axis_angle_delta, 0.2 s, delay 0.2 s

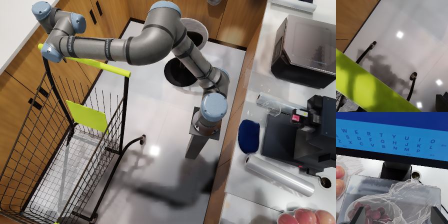R 380 -385 411, 48 1 -88, 1 -100 0, 87. L -753 461 156, 0 0 -100, 85 53 0, 88. Camera -113 -96 1048, -9 39 -92, 97 23 0

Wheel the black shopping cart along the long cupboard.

left position: 3.1 -0.4 0.7; rotation: -0.03 1.00 0.04 0.3
